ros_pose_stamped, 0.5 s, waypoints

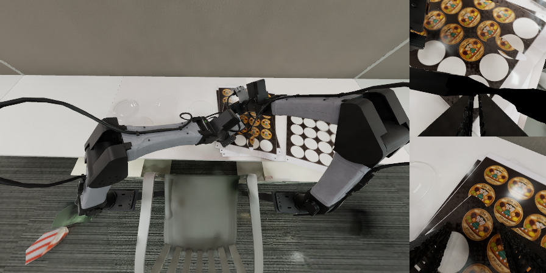R 476 -163 31, 55 35 -76, 53 -85 -1, 82. L 291 -122 39, 30 -53 -80, -87 -49 0, 9. Camera 53 2 562, 40 0 -91, 1 -100 0
right_pose: {position: {x: 0.4758, y: -0.1628, z: 0.0310}, orientation: {x: -0.901, y: -0.257, z: -0.335, w: 0.101}}
right_gripper: {position: 0.0825}
left_pose: {position: {x: 0.2909, y: -0.1220, z: 0.0393}, orientation: {x: 0.817, y: -0.479, z: 0.276, w: 0.162}}
left_gripper: {position: 0.0089}

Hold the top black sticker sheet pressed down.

right_pose: {position: {x: 0.4740, y: -0.1661, z: 0.0125}, orientation: {x: -0.902, y: -0.256, z: -0.332, w: 0.098}}
right_gripper: {position: 0.0823}
left_pose: {position: {x: 0.2860, y: -0.1116, z: 0.0123}, orientation: {x: 0.820, y: -0.480, z: 0.269, w: 0.158}}
left_gripper: {position: 0.0084}
